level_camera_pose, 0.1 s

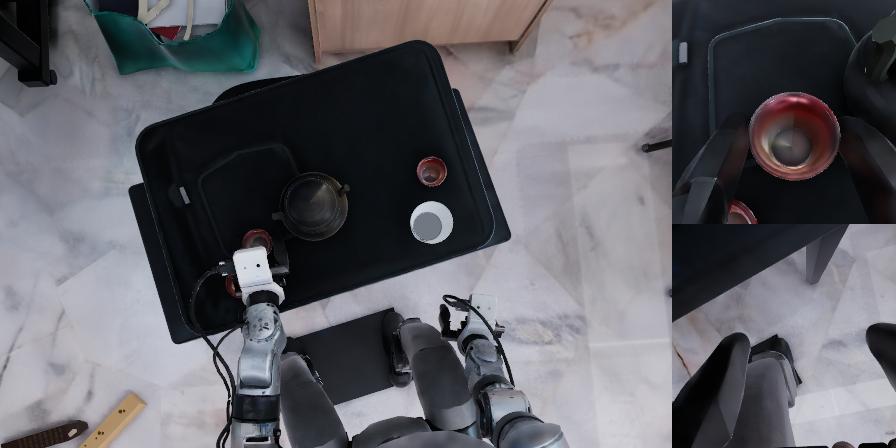R 249 1219 -34, 1 88 47, 99 4 -10, 69. L -126 1004 88, -12 57 81, 98 -6 19, 48. Camera 1748, 0 99 12, 100 0 0
R562805242501588547599504490069 L468751272488557581598494519048

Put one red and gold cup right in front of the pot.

L478751269502556583600494502037
